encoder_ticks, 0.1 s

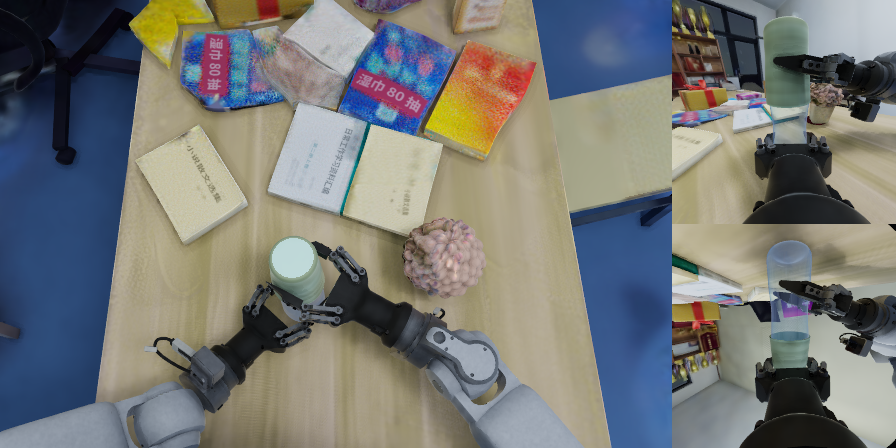R joints -68 56 0 113 -151 -10 23, 391 61 197, 46 87 15, -88 47 0, 72. L joints 40 -28 50 -117 -40 -13 -25, 392 32 55, 71 -65 -26, -67 -74 0, 69. Camera 141 -11 986, 36 0 -93, -1 -100 0
1275,2689,2051,3332,330,1929,2312,72,2502,1725,2614,720,1594,1895,1765,69

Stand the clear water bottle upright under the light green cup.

1276,2695,2038,3300,321,1905,2316,55,2502,1725,2614,720,1594,1895,1765,55
